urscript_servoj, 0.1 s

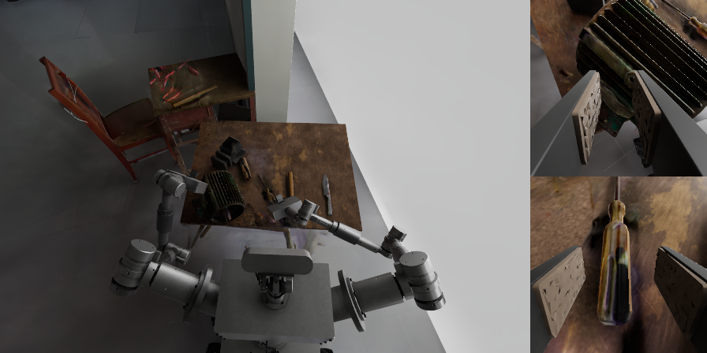R joints 138 -90 -132 -90 12 64 46, 502 0 54, 67 36 -64, 47 -88 0, 48. L joints 50 105 -94 -126 -12 127 -10, 449 342 270, 47 -18 -86, -36 -93 0, 21. Camera -196 13 1288, 57 3 -82, 4 -100 -1
servoj([2.4046, -1.5716, -2.2973, -1.5678, 0.2148, 1.1104, 0.7988]) # right
rq_move(97) # right
servoj([0.8729, 1.8253, -1.6407, -2.1947, -0.2078, 2.2180, -0.1714]) # left
rq_move(186) # left

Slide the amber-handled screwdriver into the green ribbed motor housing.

servoj([2.3964, -1.5709, -2.3034, -1.5685, 0.2069, 1.0990, 0.8055]) # right
